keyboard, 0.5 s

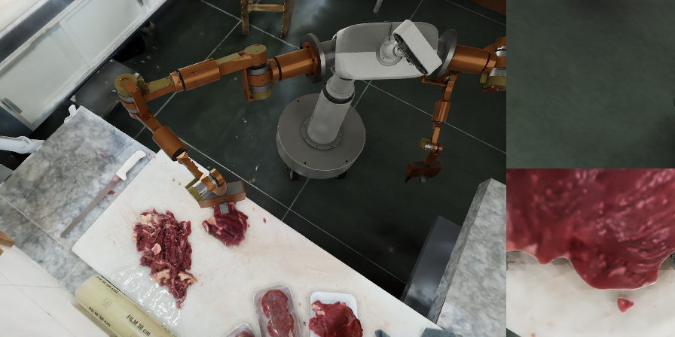R -108 1123 322, -1 100 0, -98 -1 -20, 73. L 900 1661 609, 0 97 -23, -100 -1 -4, 84. Base. Head -47 40. Camera 1141, 0 93 38, 100 0 0

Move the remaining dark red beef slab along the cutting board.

R> a4 w5 x14 L> a1 s2 x1 B 0 0 -0.2
